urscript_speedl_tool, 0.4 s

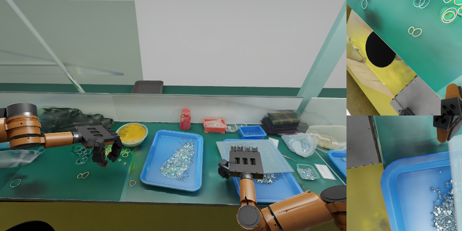R 302 702 506, 2 99 10, -78 8 -62, 111, tips -94 -59 160, -148 -175 145, -125 -198 143, -38 -91 42, -19 -109 34. L -296 617 487, -4 92 -40, 8 40 91, 48, tips -96 74 149, -101 123 152, -77 141 150, -38 91 41, -19 109 34. Base. Camera 1553, 0 59 81, 100 0 0

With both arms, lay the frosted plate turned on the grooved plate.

speedl(in_tool([0.002, 0.011, -0.058, 0.01, 0.01, 0.00]), a=5) # right
rq_move(67) # right
set_thumb([0.000, 0.000, 0.000]) # right
set_index([0.000, 0.000, 0.000]) # right
set_middle([0.000, 0.000, 0.000]) # right
set_ring([0.000, 0.000, 0.000]) # right
set_little([0.000, 0.000, 0.000]) # right
speedl(in_tool([0.000, 0.000, 0.000, 0.00, 0.00, 0.00]), a=5) # left
rq_move(175) # left
set_thumb([0.000, 0.000, 0.000]) # left
set_index([0.000, 0.000, 0.000]) # left
set_middle([0.000, 0.000, 0.000]) # left
set_ring([0.000, 0.000, 0.000]) # left
set_little([0.000, 0.000, 0.000]) # left
set_base([0.000, 0.000, 0.000])
